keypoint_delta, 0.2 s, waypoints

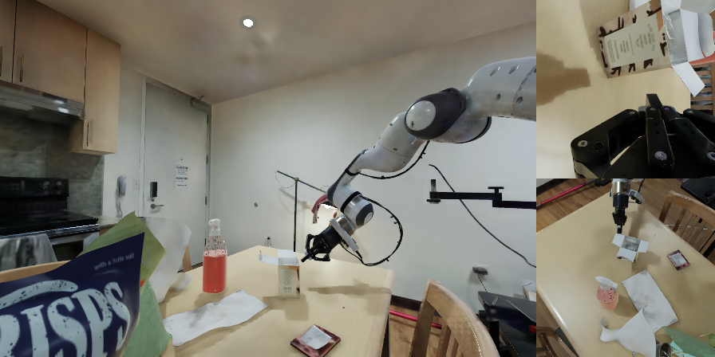R 137 274 838, -81 56 -20, -59 -78 21, 0. Camera 364, 0 -4 100, 100 -1 0

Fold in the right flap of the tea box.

R488497500500502500500502500
